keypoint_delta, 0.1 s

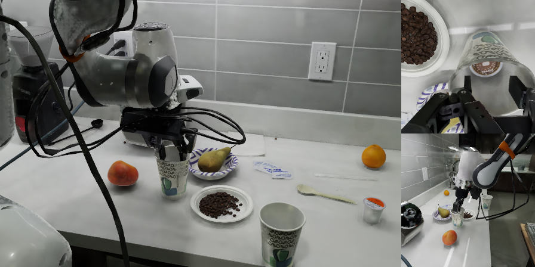R -68 494 873, 9 97 21, -95 1 32, 50. Camera 596, 0 44 90, 100 0 0

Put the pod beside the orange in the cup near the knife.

R500496499491500502508500497
